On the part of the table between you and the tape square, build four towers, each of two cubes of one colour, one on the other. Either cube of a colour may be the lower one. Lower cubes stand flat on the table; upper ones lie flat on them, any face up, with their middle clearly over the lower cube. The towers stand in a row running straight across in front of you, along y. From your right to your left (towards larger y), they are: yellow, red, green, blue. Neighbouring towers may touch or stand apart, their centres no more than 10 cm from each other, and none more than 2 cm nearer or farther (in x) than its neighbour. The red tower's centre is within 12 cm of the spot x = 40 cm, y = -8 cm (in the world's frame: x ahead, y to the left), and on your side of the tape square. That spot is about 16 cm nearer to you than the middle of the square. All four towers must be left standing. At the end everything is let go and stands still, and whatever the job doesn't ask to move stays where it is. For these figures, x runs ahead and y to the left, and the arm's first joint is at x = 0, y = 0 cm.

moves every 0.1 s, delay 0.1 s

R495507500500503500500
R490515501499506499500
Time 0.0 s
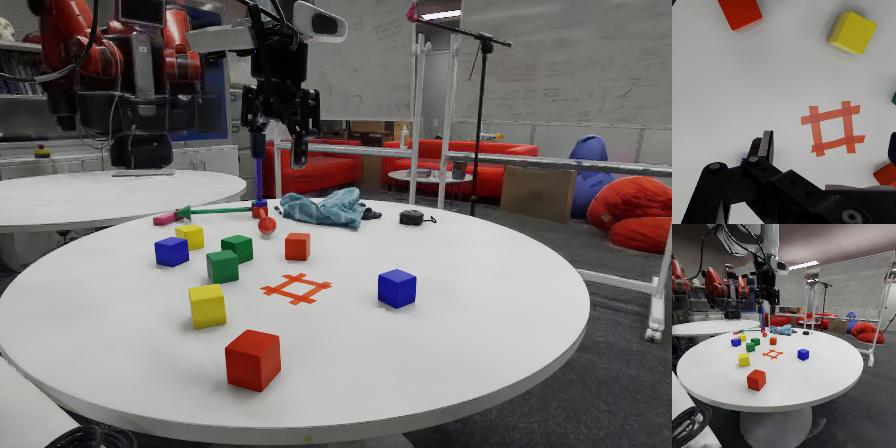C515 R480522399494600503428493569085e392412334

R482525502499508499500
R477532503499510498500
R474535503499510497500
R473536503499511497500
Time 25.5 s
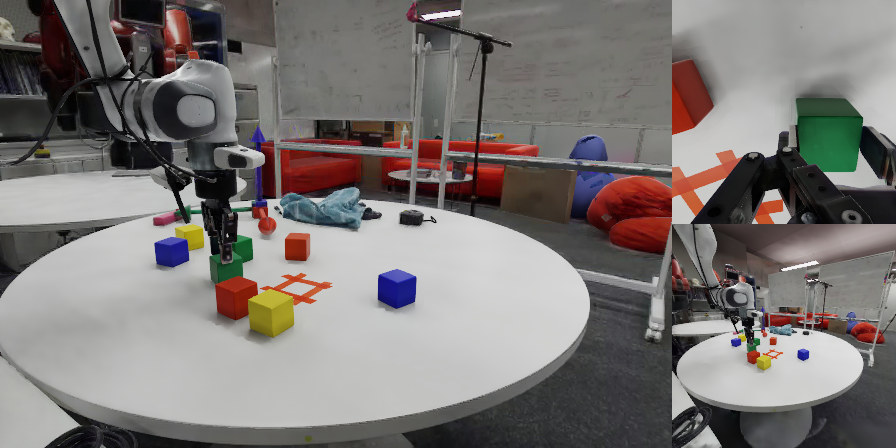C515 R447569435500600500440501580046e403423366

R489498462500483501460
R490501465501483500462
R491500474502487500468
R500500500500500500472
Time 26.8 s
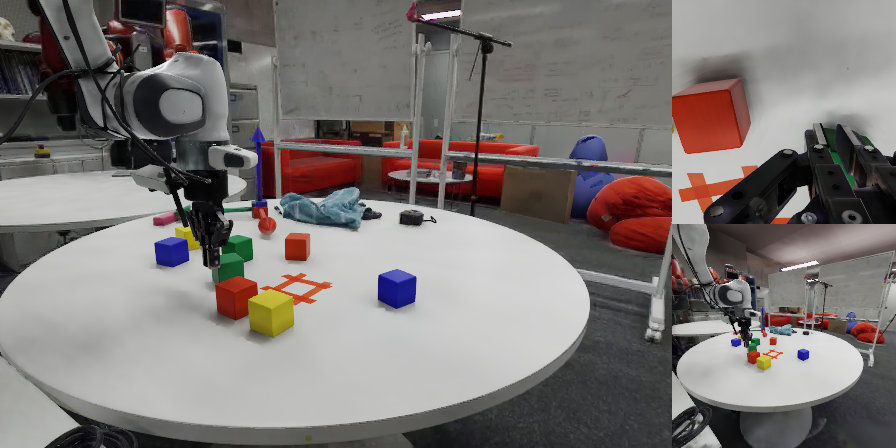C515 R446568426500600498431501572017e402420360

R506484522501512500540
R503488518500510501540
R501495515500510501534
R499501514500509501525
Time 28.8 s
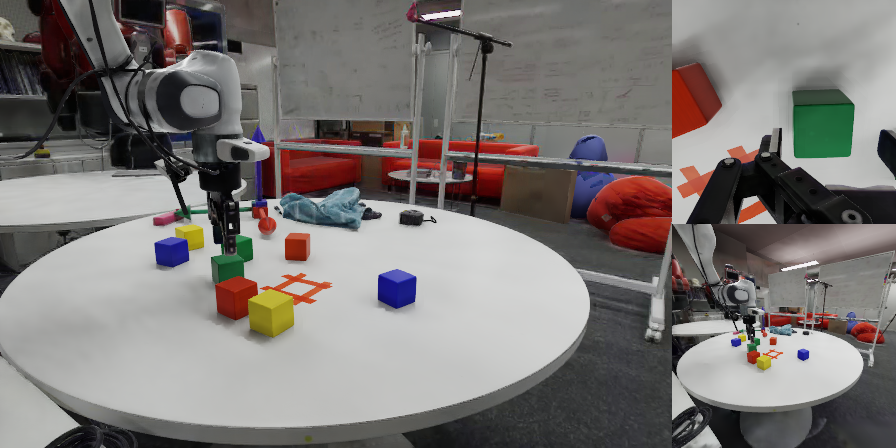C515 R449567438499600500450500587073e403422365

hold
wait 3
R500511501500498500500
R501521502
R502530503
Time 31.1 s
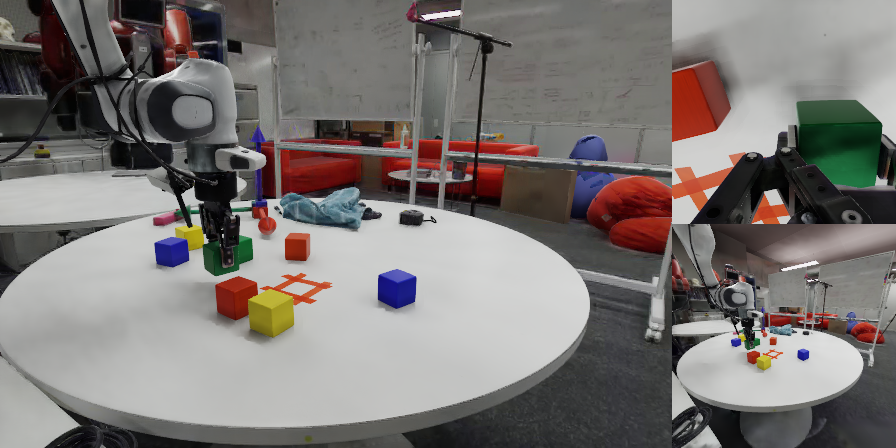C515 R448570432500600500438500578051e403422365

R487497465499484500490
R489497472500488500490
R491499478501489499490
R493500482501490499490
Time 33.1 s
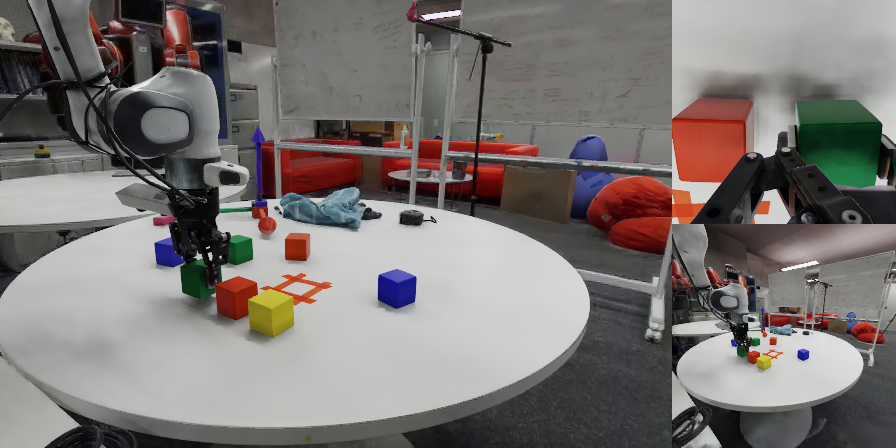C515 R443575419499600500418499558051e403420360

R500496500
R500497499
hold
hold
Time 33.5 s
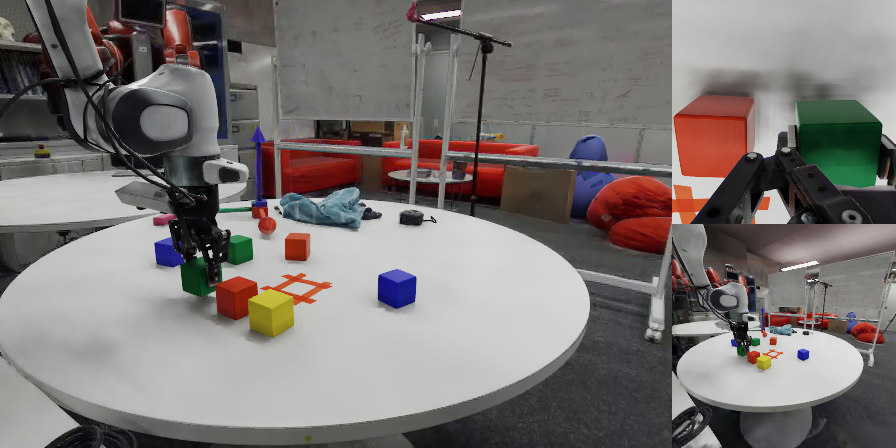C515 R443573419499600500418499557051e403420359

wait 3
R501506501
R502512502
R502516502
R503519502
R503519503
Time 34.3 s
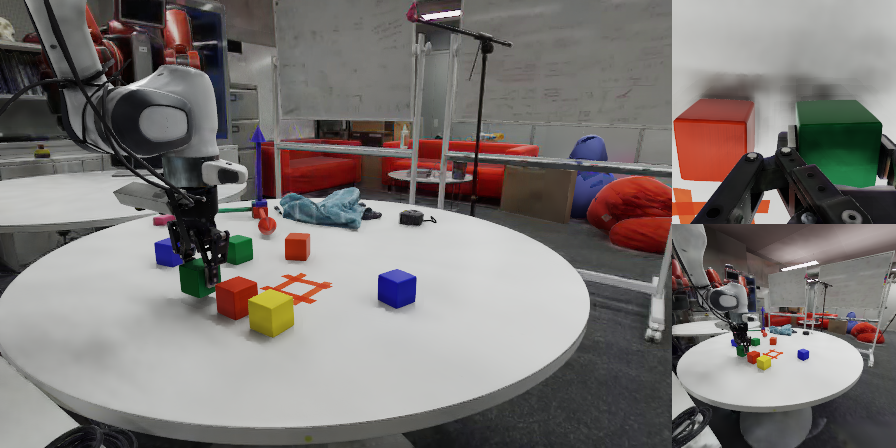C515 R443574418499600500418499557051e403420360

R504517504
R505513505500501499522
R506509506500501499522
R506497506500501499522
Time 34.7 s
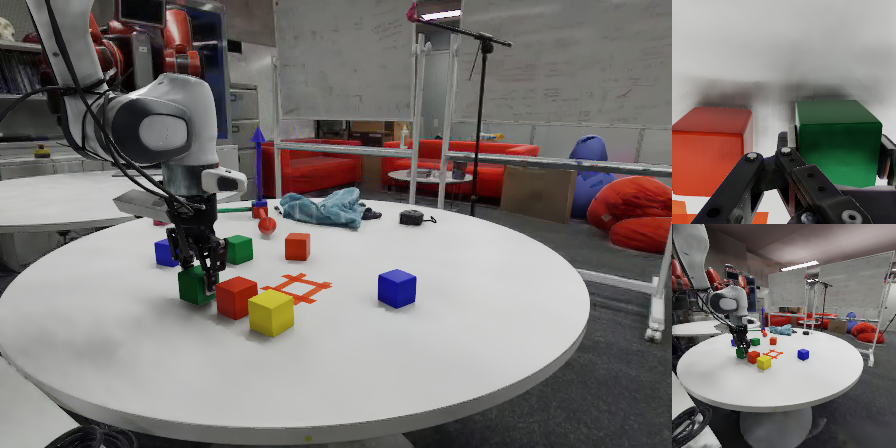C515 R442577418499600499418499557058e404421361

R506486507500502499514
R506467507500502499506
R504451505
R498446513
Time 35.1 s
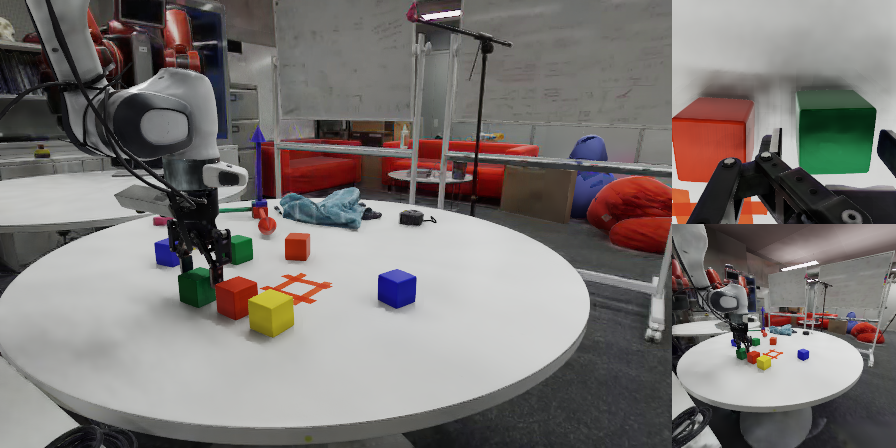C515 R443572419500600500417500556073e401419358

R493447521500504500500
R485465533500505500500
R478482542499506501500
R475497547498506502500
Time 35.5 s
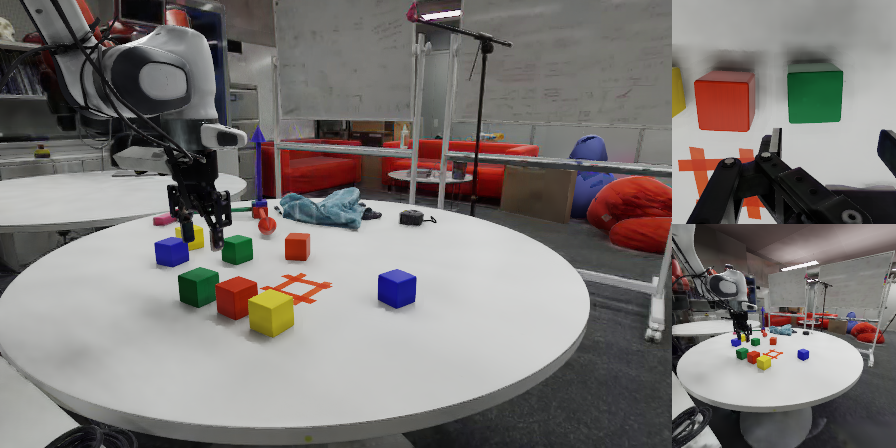C515 R443559424501600501419500558073e395416352

R476505550498506502500
R479509552498506502500
R481512553498506502500
R481513554497506502500
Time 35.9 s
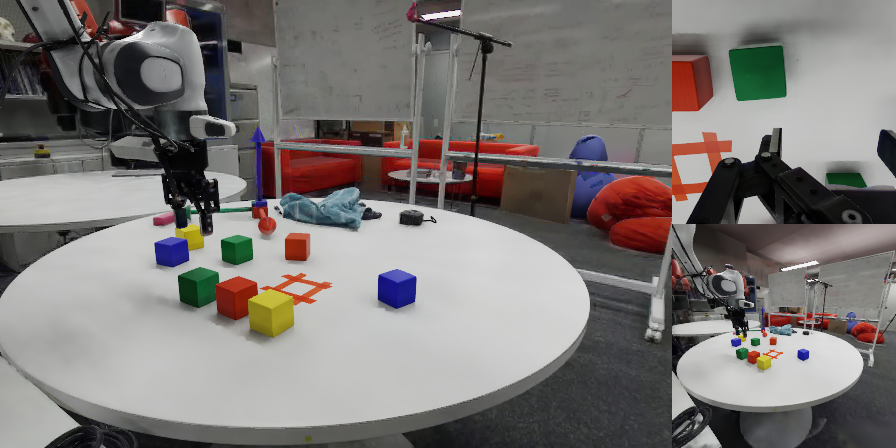C515 R435557436501600502421500561073e395416355

R481514555497506502500
R480514555497506502500
R480514555497506502500
R479514555497506501500
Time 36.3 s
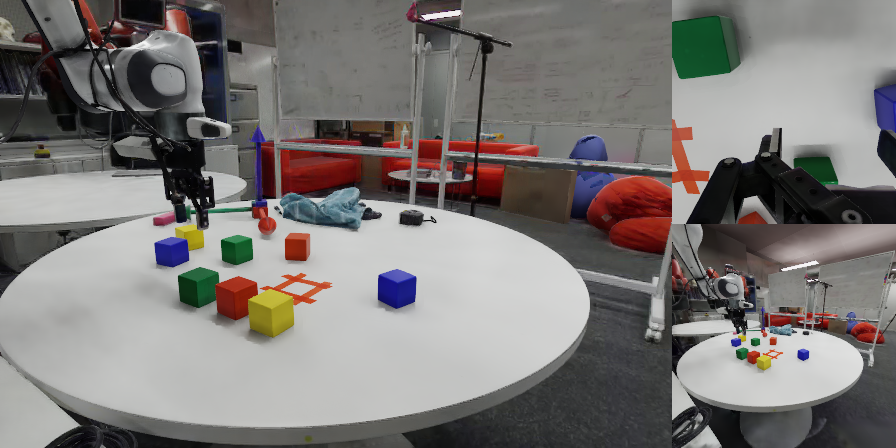C515 R429558451501600502424499565073e397420363

R479513555497506501500
R479513555498506501500
R479514555498506501500
R479514555497506501500
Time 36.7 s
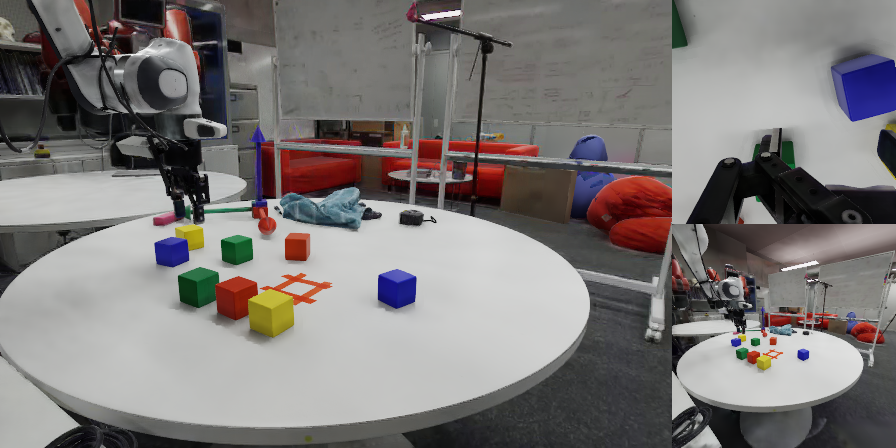C515 R424559462501600502427499568073e397423370

R479515554497506501500
R484514542497505501500
R485515539497505501500
R487515535497504501500
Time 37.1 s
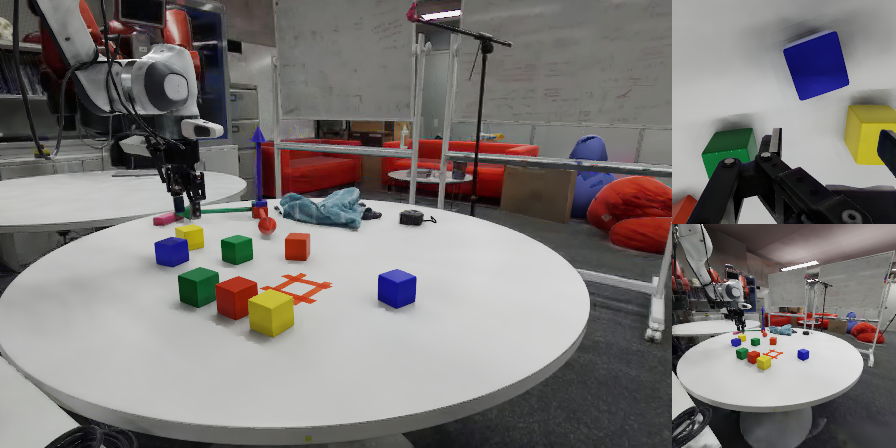C515 R419559474500600502429499571073e398428377

R487514534497504501500
R488513529497503501500
R489515525497503500500
R490517521498503500500
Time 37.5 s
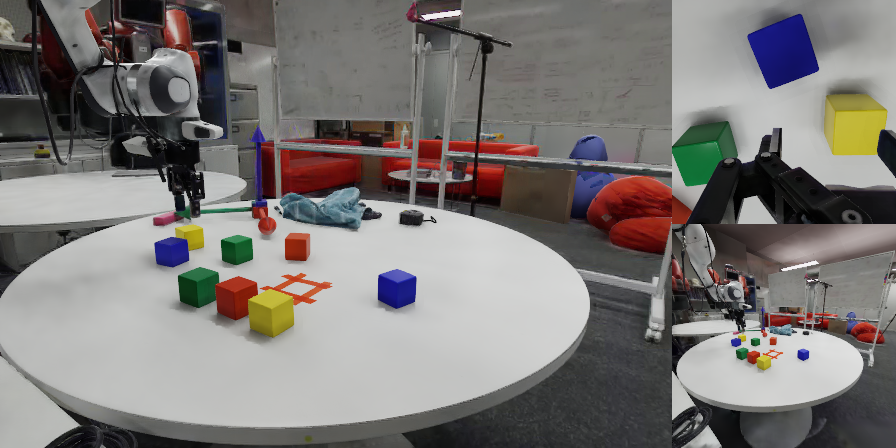C515 R416560482500600501431499572073e398432382

R491518519498503500500
R491518517498503500500
R492517517498503500500
R492517516498503500500
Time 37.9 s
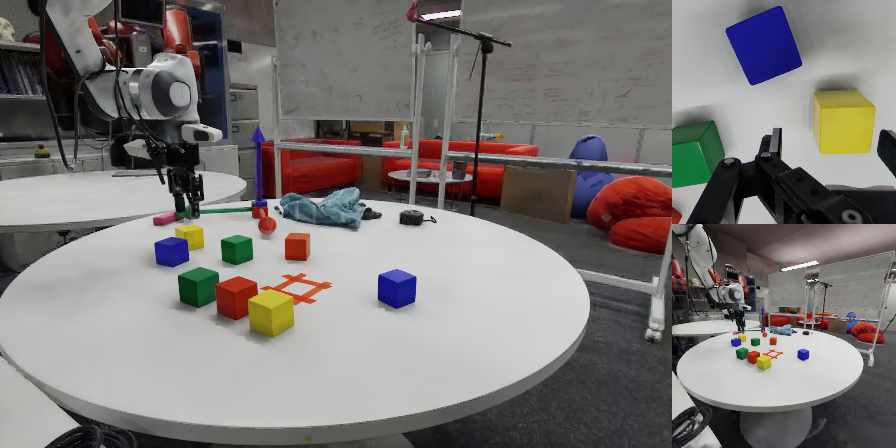C515 R415562485500600501432499573073e398434385

R492517516497502500500
R493516515497502500500
R494515512497502500500
R495513510498502500500
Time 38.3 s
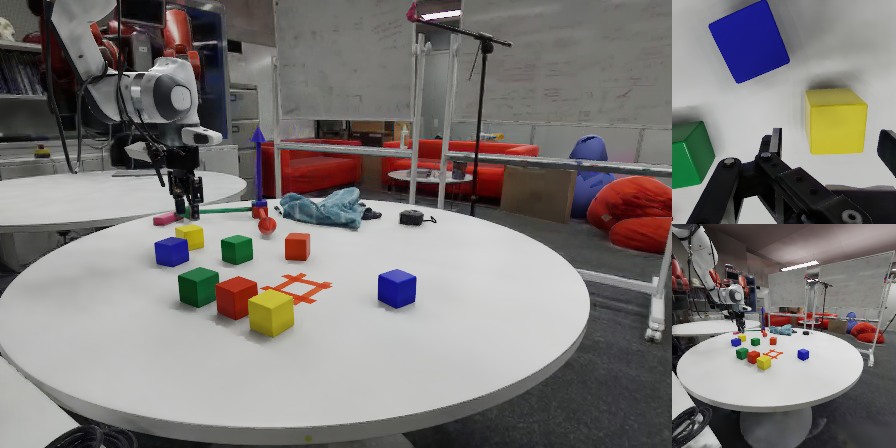C515 R414564487499600501432498574073e398436387

R495512508498502500500
R495511507
R495510506
R496510506
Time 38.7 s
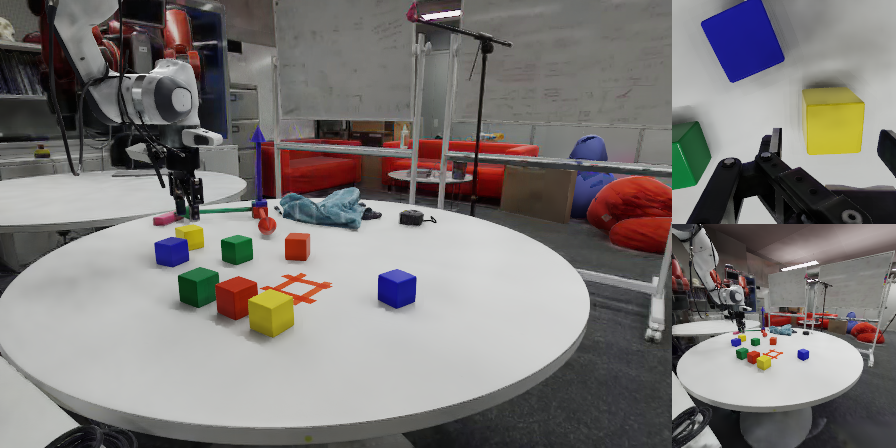C515 R414565488499600501433499574073e398437388

R497507504
R499504503
hold
R501498499
